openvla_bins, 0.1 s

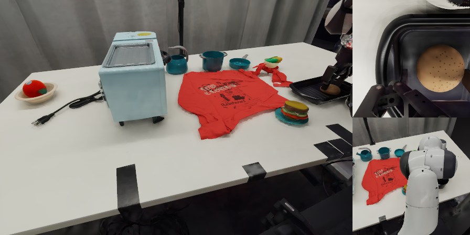R 657 -129 733, 3 78 62, -94 23 -24, 77. Camera 391, -3 -78 -62

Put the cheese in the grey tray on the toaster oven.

128 128 128 128 128 128 224
